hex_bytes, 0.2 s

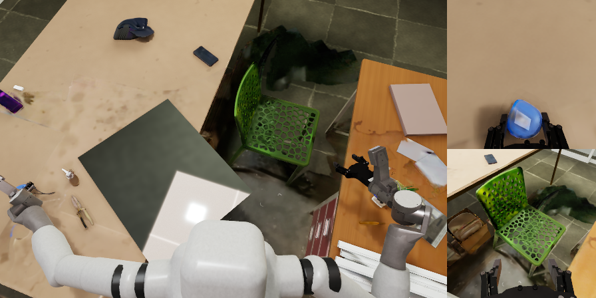R 440 926 360, -31 56 77, 92 -1 38, 70. L -876 1159 317, -60 69 40, 55 1 83, 51. Camera 1192, 0 91 40, 100 0 0

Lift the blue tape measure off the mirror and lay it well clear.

80080080080080080000079B8018628037F7801C6A
